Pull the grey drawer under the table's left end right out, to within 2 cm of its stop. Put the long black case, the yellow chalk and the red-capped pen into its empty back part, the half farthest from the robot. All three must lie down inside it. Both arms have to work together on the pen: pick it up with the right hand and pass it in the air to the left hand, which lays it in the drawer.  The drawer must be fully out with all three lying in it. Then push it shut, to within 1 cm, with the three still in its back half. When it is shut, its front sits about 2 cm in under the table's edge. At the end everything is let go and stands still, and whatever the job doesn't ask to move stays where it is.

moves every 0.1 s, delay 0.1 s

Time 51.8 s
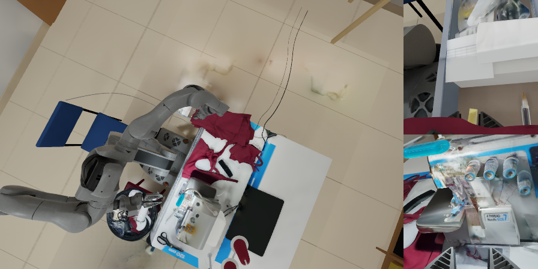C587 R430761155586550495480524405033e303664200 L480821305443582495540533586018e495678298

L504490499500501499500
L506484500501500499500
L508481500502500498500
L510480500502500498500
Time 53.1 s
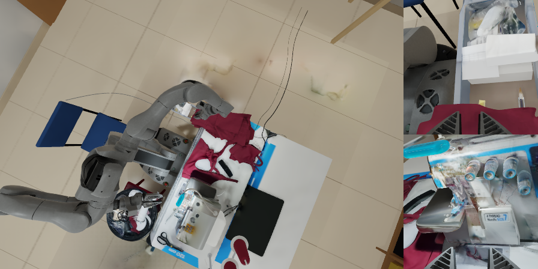C587 R430761155586550495480524405033e303664200 L486807304445584498541529587018e492668302

hold
hold
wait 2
L502494496500501499500
L505488492
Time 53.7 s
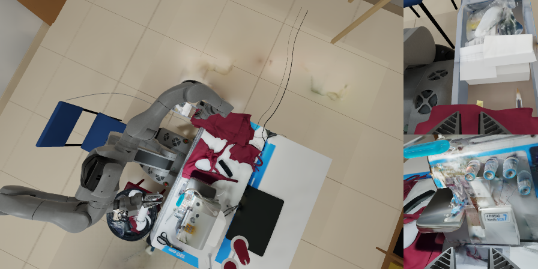C587 R430761155586550495480524405033e303664200 L486806304445584498541528587018e492667303

L510479483499501498500
L514473478499501497500
L518470467497501495540e497474496
L521470462497502494540e499472493
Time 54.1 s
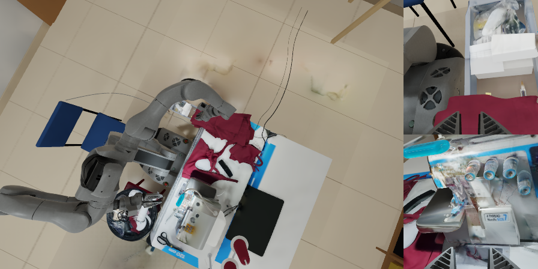C587 R430761155586550495480524405033e303664200 L489798298447585499543528586026e490662304

L529476462497504492525
L523484466497503493507
L516489471497503494500
L516492470497503494500e502485489
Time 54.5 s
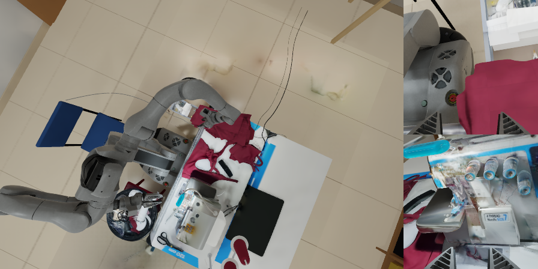C587 R430761155586550495480524405033e303664200 L498790285456590497549526583059e490654301

L518494467497503493500e504484486
L523495467497504492500
L520496467497504492500
L519498466497503492500
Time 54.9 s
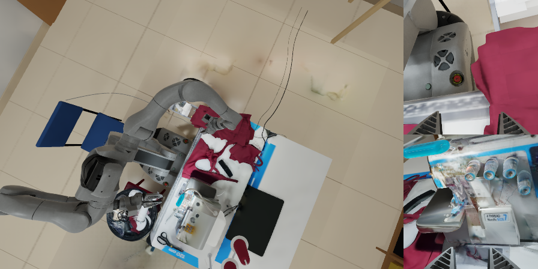C587 R430761155586550495480524405033e303664200 L504788273464593496555525580059e490650298

L519498467497503493500
L519498468497503493500
L518498467496504492500
L517498467496504493500
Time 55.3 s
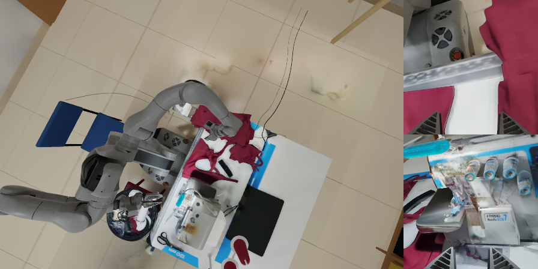C587 R430761155586550495480524405033e303664200 L512788261474596494561521577059e491647295

L518497466497503493500
L518498466497503493500
L517499468497503493500
L516499468497503493500
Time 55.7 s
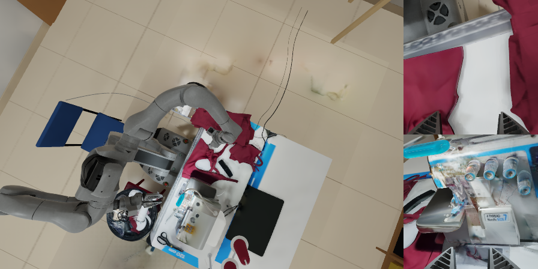C587 R430761155586550495480524405033e303664200 L520787248484598491566518573059e492645291

L517499466497503493500
L516499467497503493500
L515501468497503493500
L516501466497503493500
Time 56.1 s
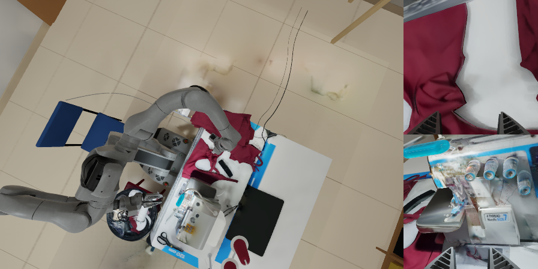C587 R430761155586550495480524405033e303664200 L527786236494599488571513569059e494644287

L515501468497503494500
L515503468497503494500
L517505468497503493500
L516505469497503493500
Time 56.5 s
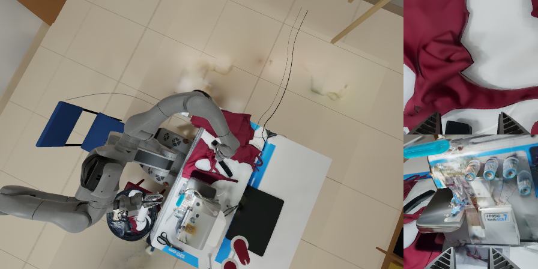C587 R430761155586550495480524405033e303664200 L534787223502599483575509565059e495644282

L516507469498503494500
L517508469498503493500
L516508473498503494500e507511489
L510505483498502496500e504509495
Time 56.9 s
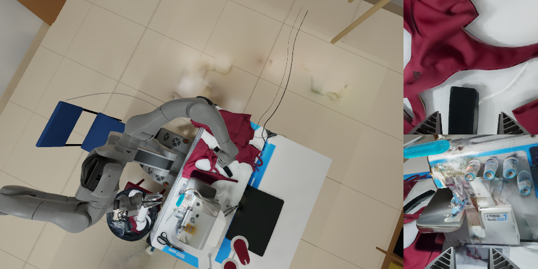C587 R430761155586550495480524405033e303664200 L541789210511597479579504562059e498646276

L507507489499501497500
L509505486499501497500
L509504485499501497500
L508503488499501497500
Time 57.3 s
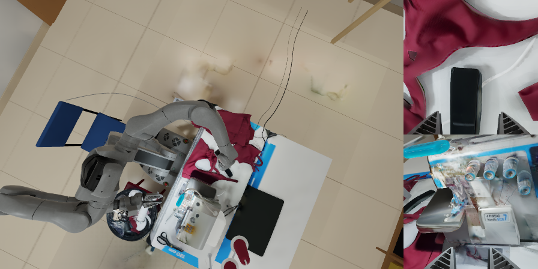C587 R430761155586550495480524405033e303664200 L544791205514596478580502560059e499649273

L507502490499501497500
L506502491
L505501492
L505501493500501498500
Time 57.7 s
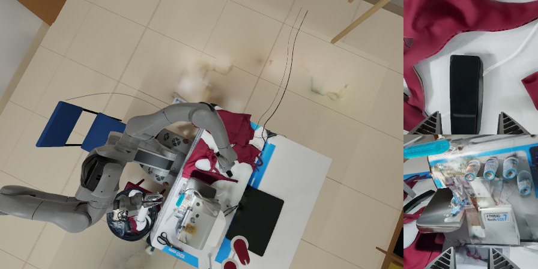C587 R430761155586550495480524405033e303664200 L546792201517596477581501559059e500650271

L504501493
L504501494
L504501494499500498500e501504501
L503500495e501504502
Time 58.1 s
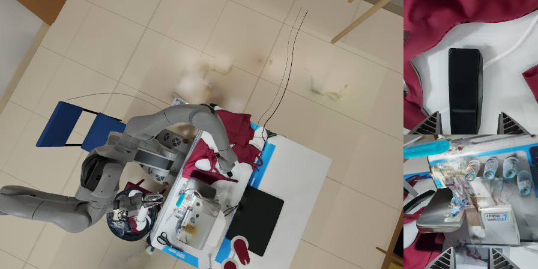C587 R430761155586550495480524405033e303664200 L547792199518596477581499558059e500650269

L501501498
hold
hold
hold
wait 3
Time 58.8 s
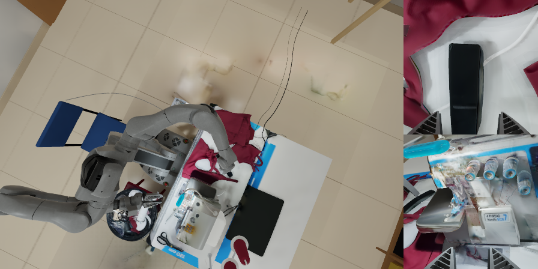C587 R430761155586550495480524405033e303664200 L547792199519595476581499559059e500651269

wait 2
L499506499
L499512498
L499515499
L499516499
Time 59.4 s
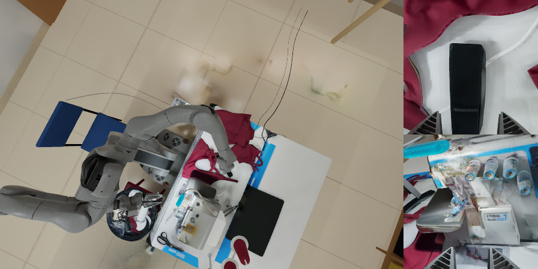C587 R430761155586550495480524405033e303664200 L547795198519595476581499559059e501653268

L499515500
L499514500
L500512501
L499510501
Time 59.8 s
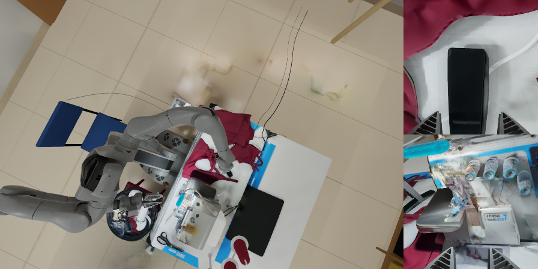C587 R430761155586550495480524405033e303664200 L547800198519595476581499559059e502656267

L499506501
L499503501
L500501501500500501494
L500501501500500501494
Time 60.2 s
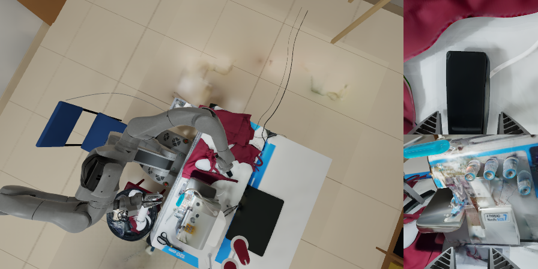C587 R430761155586550495480524405033e303664200 L547802197519595476581499559058e502657266

L499501501500500500488
L498501502500501500488
L499500501500500500488
L500499500500500500488
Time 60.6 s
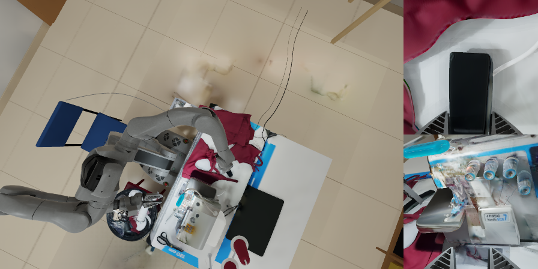C587 R430761155586550495480524405033e303664200 L547802198519595476581499558041e502658266

L500499499500500500488
L500499499500500500488
L499500499500500501494
L499500499500500501494
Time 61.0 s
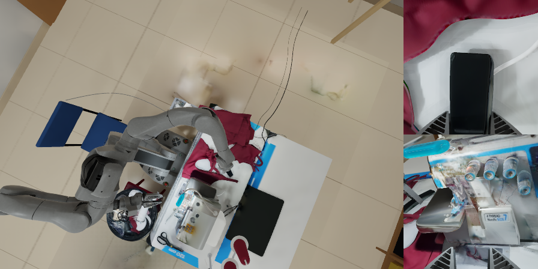C587 R430761155586550495480524405033e303664200 L547802198519595476581499558040e502657266

L500492500500500500494
L500485500499499500504
L502479504496496505500
L504478508492493509500
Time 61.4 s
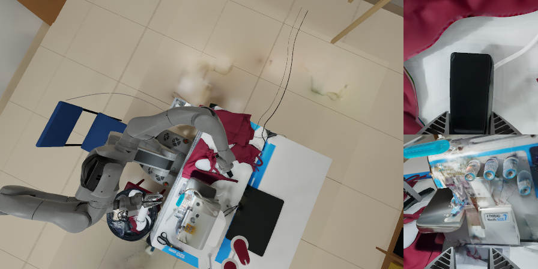C587 R430761155586550495480524405033e303664200 L547799198517595475581501559040e502656268

L508480512490491511500e497501527
L508484513489490512500
L508488517490489512500
L507489517490489512500
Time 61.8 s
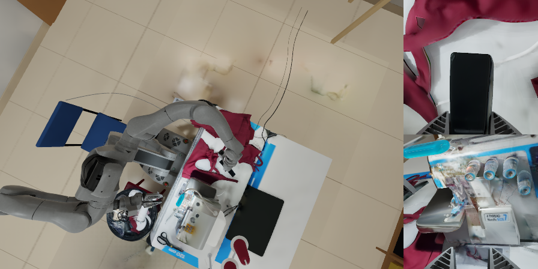C587 R430761155586550495480524405033e303664200 L549791201506592462571522566040e501655276

L504493509494493508500
L502499505498498503500
hold
L500502502
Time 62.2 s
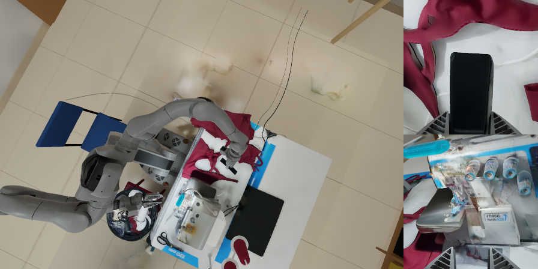C587 R430761155586550495480524405033e303664200 L550788204501590455564534569040e500657280

L501502503
L501502502
hold
hold
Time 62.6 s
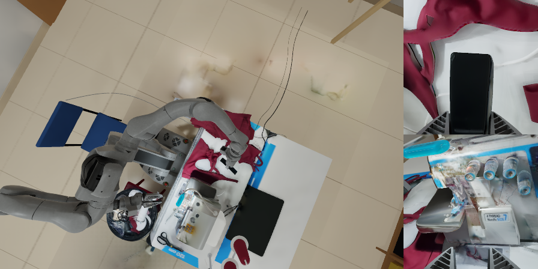C587 R430761155586550495480524405033e303664200 L550788204501590456564534569040e500658280

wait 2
Le499510512
Le498521521
L496508509e497530525
L496508509e496533524
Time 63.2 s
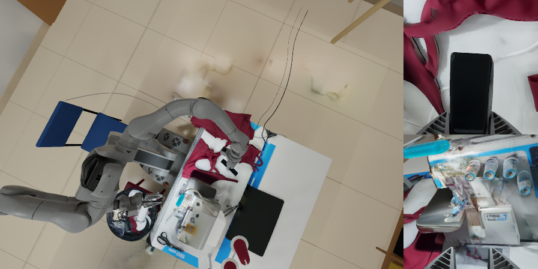C587 R430761155586550495480524405033e303664200 L551785201502589454565534568039e500662284

L495515518503499501500e495538523
L493523527506498502500e494543522
L493524531506498502500e493547520
L497518527505498501500e491552518
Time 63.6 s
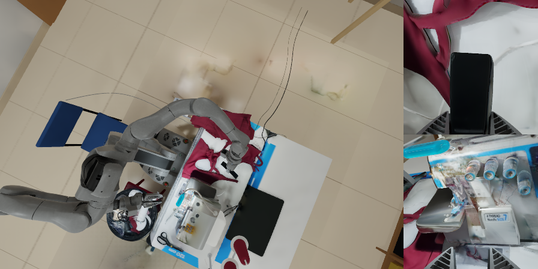C587 R430761155586550495480524405033e303664200 L550785199501588453565535567039e500670289

L504506518503498500500e489558518
L506505518503498499500e490555517
L506505519503498499500e490552516
L506505520503498499500e490550516
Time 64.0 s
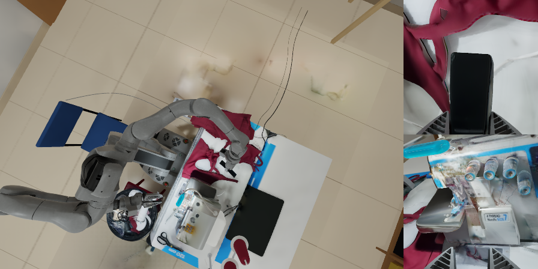C587 R430761155586550495480524405033e303664200 L548787199500589454565535567039e499674289

L506506522503497499500e490547516
L507506523503497499500e490545516
L507506524503497499500e490542516
L508506525503496499500e490540516
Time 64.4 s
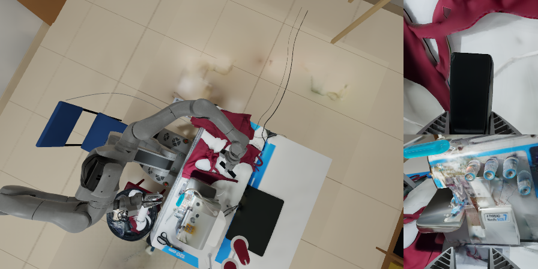C587 R430761155586550495480524405033e303664200 L548787198499588453566536566039e499677290

L508506526503496499500e490537515
L505505520502497500500e492531512
L500509516502498501500
L500506511
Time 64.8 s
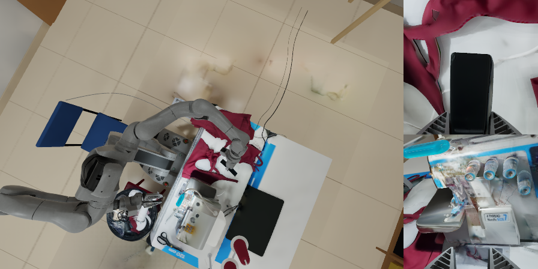C587 R430761155586550495480524405033e303664200 L549788202500590455565534568039e498683292

L506498508
L509495507
L509494507
L508494504
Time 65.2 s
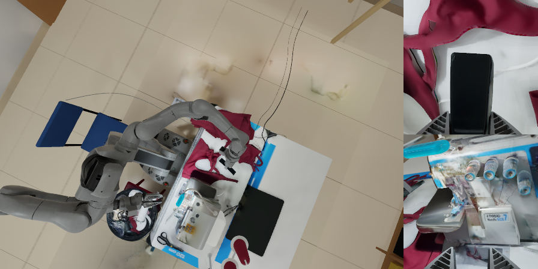C587 R430761155586550495480524405033e303664200 L548790203500590456565533569039e497685292

L506495502
L504496501
L503497501
L502498500
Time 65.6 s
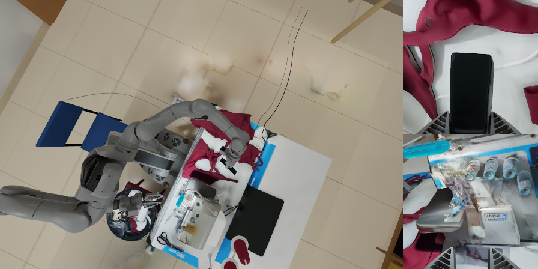C587 R430761155586550495480524405033e303664200 L550789204501590456564533569039e497686293

hold
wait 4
L495499508500498500500
L491498516500496499500
L486499525501495498500
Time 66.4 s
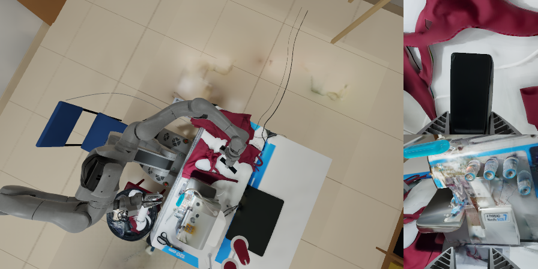C587 R430761155586550495480524405033e303664200 L549788206502590456563533570039e495686296

L483499531501494497500
L482499535501493497500e472482538
L489501523501495498500e482485523
L493496522501495497500
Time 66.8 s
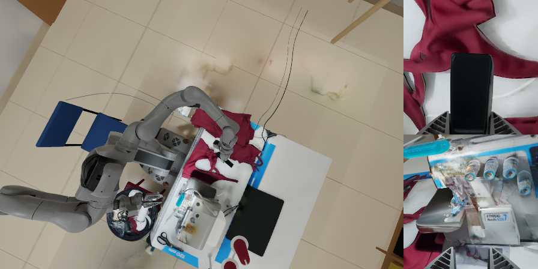C587 R430761155586550495480524405033e303664200 L542788217508591458559529575039e487682309

L487494524500494497500
L486498526501495498500
L490499519501496499500
L493499512500497499500
